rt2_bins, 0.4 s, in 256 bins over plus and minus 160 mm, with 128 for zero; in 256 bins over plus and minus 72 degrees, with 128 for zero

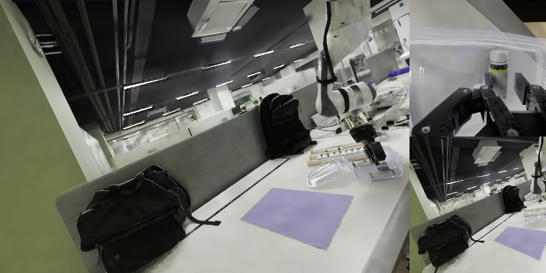R 312 -182 31, -29 39 -87, -47 73 49, 28. Camera 53 587 430, 88 -47 -6, -45 -80 -39

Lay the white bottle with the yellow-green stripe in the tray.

0 128 128 127 128 128 128 167
